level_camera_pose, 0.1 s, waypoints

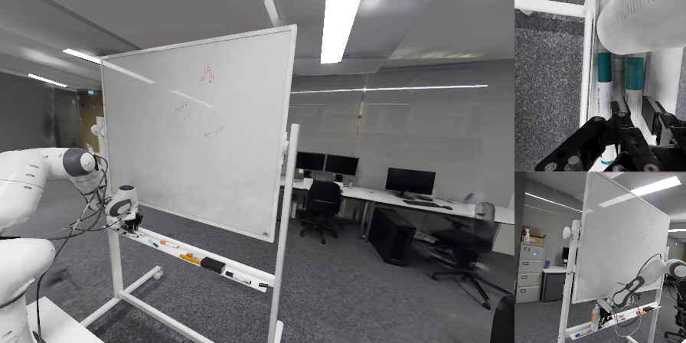R -770 650 995, -13 96 26, 28 -22 93, 21. Camera 669, 1 19 98, 100 -8 0
R307662499487596526528478593021

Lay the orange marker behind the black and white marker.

R307662499487596527528478593023
